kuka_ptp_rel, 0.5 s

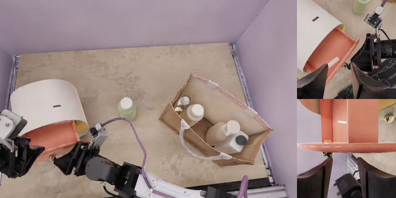R joints 70 109 72 20 7 76, 177 240 190, 42 85 -30, 12 -39 -92, 47. L joints 7 62 95 -82 28 27, 207 267 346, 63 -39 -67, -51 -86 2, 40. Camera 139 2 852, 35 -6 -93, -2 -100 5

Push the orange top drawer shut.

R: PTP_REL {A1 -4.11, A2 9.55, A3 13.31, A4 -3.48, A5 0.82, A6 -1.64}
R: GRIP(45.7)
L: GRIP(39.6)
